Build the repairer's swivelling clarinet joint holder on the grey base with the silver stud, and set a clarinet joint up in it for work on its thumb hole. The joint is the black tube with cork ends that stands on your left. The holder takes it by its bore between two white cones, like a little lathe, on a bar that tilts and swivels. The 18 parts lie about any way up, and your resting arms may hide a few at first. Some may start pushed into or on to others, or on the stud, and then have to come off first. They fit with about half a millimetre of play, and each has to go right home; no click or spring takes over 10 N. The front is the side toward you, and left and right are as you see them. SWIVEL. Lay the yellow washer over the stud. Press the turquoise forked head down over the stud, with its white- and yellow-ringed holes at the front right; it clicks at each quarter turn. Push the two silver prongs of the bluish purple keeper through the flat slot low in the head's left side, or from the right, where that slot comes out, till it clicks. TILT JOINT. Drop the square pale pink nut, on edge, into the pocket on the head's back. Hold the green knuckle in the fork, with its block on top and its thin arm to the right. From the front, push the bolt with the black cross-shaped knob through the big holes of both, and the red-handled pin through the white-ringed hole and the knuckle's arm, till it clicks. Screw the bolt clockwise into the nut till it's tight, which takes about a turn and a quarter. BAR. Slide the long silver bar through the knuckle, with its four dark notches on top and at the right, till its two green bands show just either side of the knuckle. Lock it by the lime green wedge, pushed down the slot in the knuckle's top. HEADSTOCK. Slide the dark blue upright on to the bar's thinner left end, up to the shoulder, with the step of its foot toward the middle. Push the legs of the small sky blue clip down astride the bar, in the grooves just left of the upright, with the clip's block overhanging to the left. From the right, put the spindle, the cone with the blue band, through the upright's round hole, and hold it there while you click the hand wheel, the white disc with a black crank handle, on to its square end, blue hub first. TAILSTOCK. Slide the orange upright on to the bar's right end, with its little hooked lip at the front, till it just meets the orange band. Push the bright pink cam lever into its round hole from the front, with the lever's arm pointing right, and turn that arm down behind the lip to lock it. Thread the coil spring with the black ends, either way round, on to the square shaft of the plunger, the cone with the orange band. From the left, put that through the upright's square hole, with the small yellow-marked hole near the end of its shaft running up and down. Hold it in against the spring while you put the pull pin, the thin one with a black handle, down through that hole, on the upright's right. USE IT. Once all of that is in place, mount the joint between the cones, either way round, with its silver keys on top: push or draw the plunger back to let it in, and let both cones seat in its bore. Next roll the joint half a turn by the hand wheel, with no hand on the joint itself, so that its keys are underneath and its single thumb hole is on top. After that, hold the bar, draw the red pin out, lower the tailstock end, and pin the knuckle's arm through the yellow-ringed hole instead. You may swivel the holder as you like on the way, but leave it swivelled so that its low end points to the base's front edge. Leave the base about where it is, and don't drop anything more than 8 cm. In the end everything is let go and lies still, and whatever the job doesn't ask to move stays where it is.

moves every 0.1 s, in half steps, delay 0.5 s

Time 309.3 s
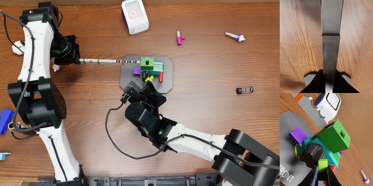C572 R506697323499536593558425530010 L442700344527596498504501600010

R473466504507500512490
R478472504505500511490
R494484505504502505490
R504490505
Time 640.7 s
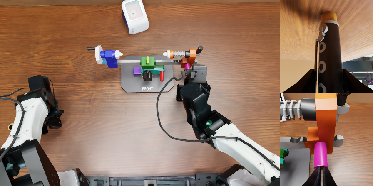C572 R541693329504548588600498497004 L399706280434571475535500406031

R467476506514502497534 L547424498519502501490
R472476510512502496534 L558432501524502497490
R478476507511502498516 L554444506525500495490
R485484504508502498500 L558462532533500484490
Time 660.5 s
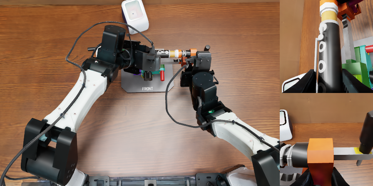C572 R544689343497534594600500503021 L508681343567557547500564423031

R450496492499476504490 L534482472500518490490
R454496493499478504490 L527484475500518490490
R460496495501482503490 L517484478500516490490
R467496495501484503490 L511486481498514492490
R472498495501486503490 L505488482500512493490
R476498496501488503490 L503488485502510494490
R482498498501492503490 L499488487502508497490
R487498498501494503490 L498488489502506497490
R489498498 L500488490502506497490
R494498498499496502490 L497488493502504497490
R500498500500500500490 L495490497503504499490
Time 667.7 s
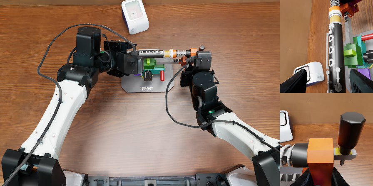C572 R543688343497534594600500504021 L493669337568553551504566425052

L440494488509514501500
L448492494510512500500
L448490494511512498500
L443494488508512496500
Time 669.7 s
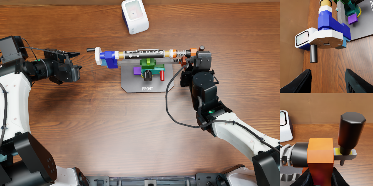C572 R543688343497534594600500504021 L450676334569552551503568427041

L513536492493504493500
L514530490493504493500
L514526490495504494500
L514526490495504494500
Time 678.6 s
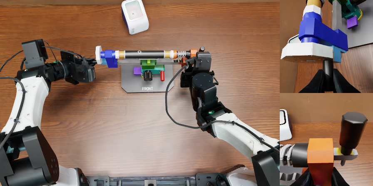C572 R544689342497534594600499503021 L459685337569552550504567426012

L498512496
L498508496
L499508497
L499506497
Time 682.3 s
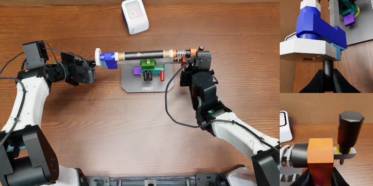C572 R543688343497534594600500503021 L459687336568553550503566425012

L502494501
L500496500
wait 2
L502496501
L501496498
L499498497
L501496496
L502494494
L502494494
L501494496
L501496496
L502498497
L501498498
L502498497
L502498497
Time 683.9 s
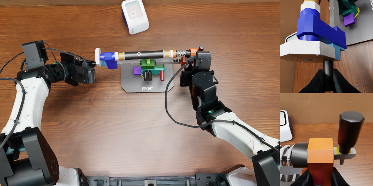C572 R543688343497534594600500503021 L458686336568554550503566425012

L502498497
hold
hold
hold
hold
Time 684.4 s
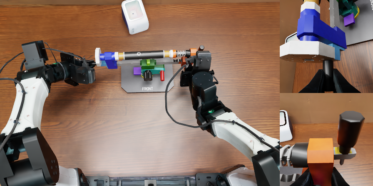C572 R543688343497534594600500503021 L458686336568554550503566425012

hold
hold
hold
hold
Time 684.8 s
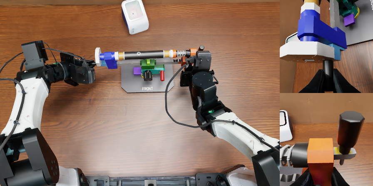C572 R543688343497534594600500503021 L458686336568554550503567425012

L500502500500500500522
L501500503499500502522
L499500502499500502516
hold
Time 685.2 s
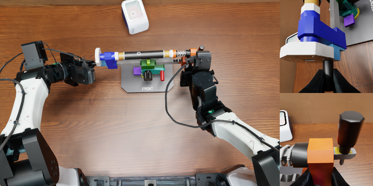C572 R543688343497534594600500503021 L458686336568553550503567425012

L498498506
L498498506
L498498506
L498498506
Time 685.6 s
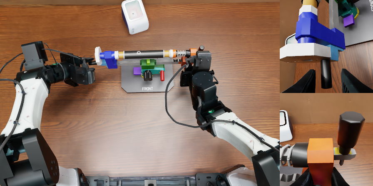C572 R543688343497534594600500503021 L459686335568553550503566425032

L498498506
L498498506
L498498506
L498496506
L498496506
L499498504
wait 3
L493496495
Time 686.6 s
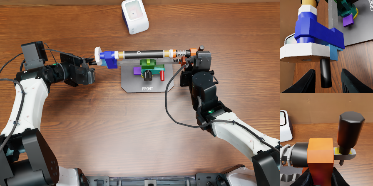C572 R543688343497534594600500503021 L458686335568554550503566425032

L484490491
L475482487
L467476485
L462464467503500499500
L458452452502498497500
L461446454507498497500
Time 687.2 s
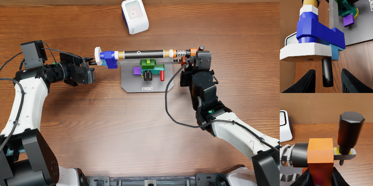C572 R543688343497534594600500503021 L458685335568554549503565424032

L470442448508496496500
L480448438503494492500
L485454437501494491500
R496500488500508500490 L497468433492490490500
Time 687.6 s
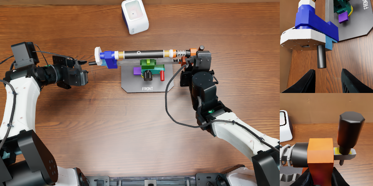C572 R543688343497534594600500503021 L452684331567557547505560420032

R494500477500516500490 L509484426485486487500
R498500467500526500490 L525512439475482490500
R499498463501530503490 L536542454467480495500
R500500461501532503490 L545568477461476497500
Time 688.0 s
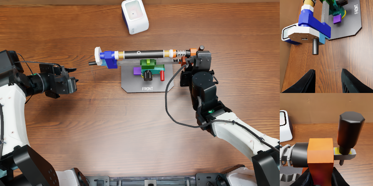C572 R543688343497534594600500503021 L447677321566557548510557418032

R499500463502532504490 L548578494461472500500
R498498464502534504490 L546578500462466498500
R495496465505534503490 L543576501464462500500
R494494467505532503490 L543570501466456496500
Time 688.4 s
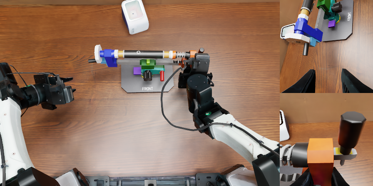C572 R543688340505534594600498496021 L447674311565558549517552416032

R491496467505532503490 L545564502470454494500
R489496470505534503490 L543558501475450490500
R489496470507534505490 L543554501479448485500
R487496469508534506490 L541546497482448480500
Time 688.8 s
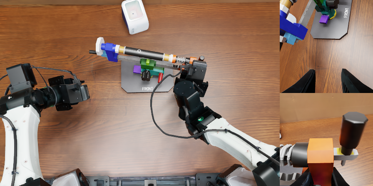C572 R542688334519535592598498481021 L455683313558566548523543413032

R487498469511534505490 L541540497484448477500
R491498482513524506490 L539532493486450474500
R496500492513516506490 L537528492489450470500
R498498499509508504490 L533524487491452467500
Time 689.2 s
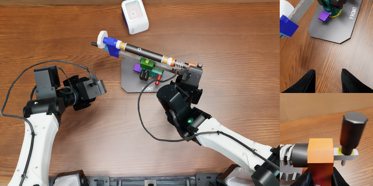C572 R540688328532536587594497467021 L464690317550568553538538416032

R497494501507506500490 L532520485492454466500
R497494501507504497490 L527516482492458463500
R497494501507504497490 L522514481493462464500
R499494502 L511516483492470473500
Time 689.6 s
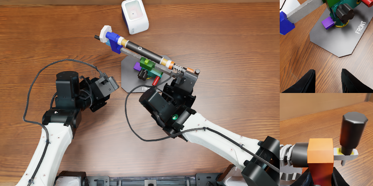C572 R538688324543536582589498454021 L472692319546563562558532425032

R499494502 L507516483493474476500
R499496502 L506514485496478478500
R499496502 L507512483496480478500
L505514482496482481500
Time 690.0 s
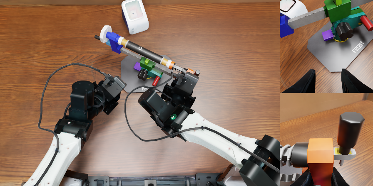C572 R539688324545535582588500452021 L480692318544555571574522437032

L505512482496484481500
L505512482496486481500
L502512482496486481500
L499514484496488488500
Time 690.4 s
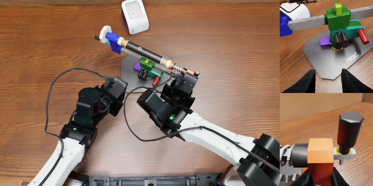C572 R538688324546534582587499451021 L483691317544549575582512444032

L495516487496492492500
L493516488498494496500
L493516488
L492518487
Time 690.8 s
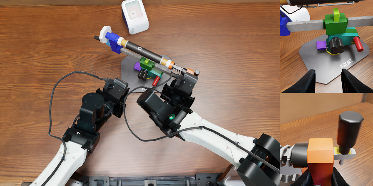C572 R538688324546534582587499451021 L486690316545544578586504449032

L493518488
L495512489
L498506496
L499502497
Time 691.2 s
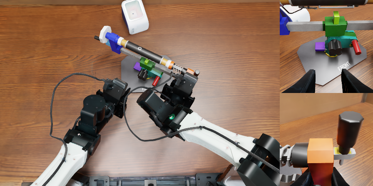C572 R538688324546534582587499451021 L486690316544543579587500451032

hold
hold
hold
hold
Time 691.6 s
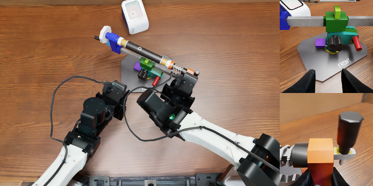C572 R538688324546534582587499451021 L485692315543543579588499452032

R500500500500500500522
R499500502500500500522
R499500502500500500518
hold
